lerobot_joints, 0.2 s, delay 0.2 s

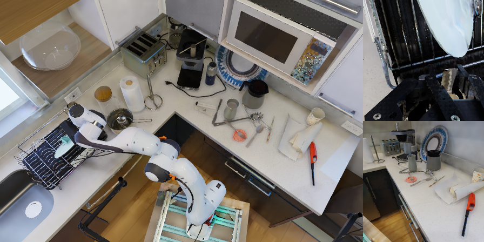R joints 63 40 18 -60 -18 114 115, 781 -236 192, 26 -14 -96, 78 -55 29, 33. Camera 56 276 1502, 13 -48 -87, -97 -25 0
{"j1.pos": 63.4, "j2.pos": 39.8, "j3.pos": 18.2, "j4.pos": -59.8, "j5.pos": -18.2, "j6.pos": 114.4, "j7.pos": 115.5, "grip.pos": 38}

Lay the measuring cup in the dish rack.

{"j1.pos": 64.3, "j2.pos": 40.5, "j3.pos": 17.2, "j4.pos": -58.7, "j5.pos": -18.3, "j6.pos": 114.5, "j7.pos": 115.4, "grip.pos": 0}
